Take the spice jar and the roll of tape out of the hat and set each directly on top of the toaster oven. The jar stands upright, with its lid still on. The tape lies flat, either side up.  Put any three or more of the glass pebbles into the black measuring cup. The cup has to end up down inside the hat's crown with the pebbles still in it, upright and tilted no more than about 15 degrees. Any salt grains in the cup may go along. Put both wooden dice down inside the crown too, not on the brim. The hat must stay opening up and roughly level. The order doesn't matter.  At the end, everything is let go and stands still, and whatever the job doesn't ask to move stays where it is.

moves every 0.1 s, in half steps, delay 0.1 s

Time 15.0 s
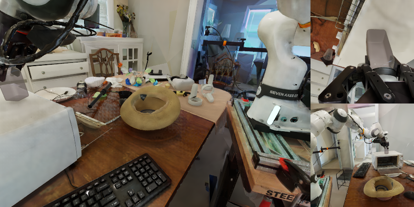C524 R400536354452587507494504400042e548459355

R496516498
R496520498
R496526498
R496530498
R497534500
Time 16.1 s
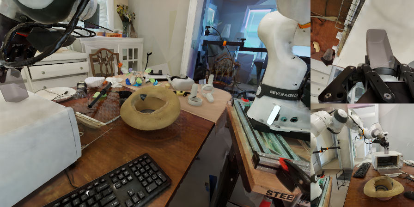C524 R400536354452587507494505400042e548460355

R500500500500500500530
R500502500500500500523
R501502502500500500514
R501504502500500500505
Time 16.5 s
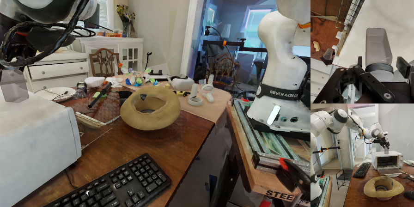C524 R400536354451587507494505400070e548460355

hold
hold
hold
hold
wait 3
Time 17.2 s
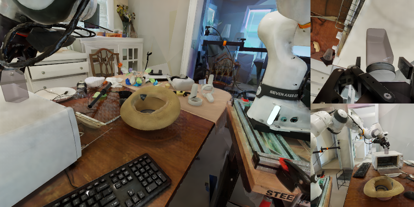C524 R400537354452587507494505400072e548459355

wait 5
R513488499500500497500
R524478500500500494500
R553452509499502496500
R581426519497504497500
R600444535496506493500
R609470545494508490500
R609502554494508487500
